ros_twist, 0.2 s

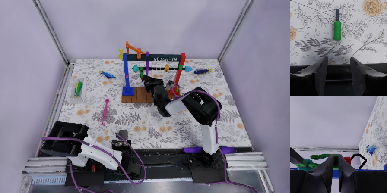R 445 1 171, 99 16 1, 1 0 -100, 10. L 86 127 29, 84 -3 -54, -3 -100 0, 40. Camera -199 42 899, 57 -4 -82, -3 -100 2

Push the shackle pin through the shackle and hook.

right_twist: {linear: {x: 0.000, y: 0.000, z: 0.000}, angular: {x: 0.00, y: 0.00, z: 0.00}}
right_gripper: {position: 0.000}
left_twist: {linear: {x: 0.000, y: 0.003, z: -0.001}, angular: {x: -0.01, y: 0.00, z: 0.02}}
left_gripper: {position: 0.041}
